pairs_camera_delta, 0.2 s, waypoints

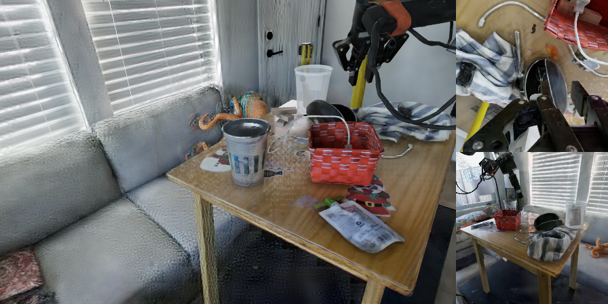R 280 -157 589, 15 66 74, -98 19 3, 30. Camera 346, -7 -88 -48

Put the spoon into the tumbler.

position x=+37 y=-2 z=+16 rotation rx=-10.7 ry=+1.5 rz=-1.1 grip=-12
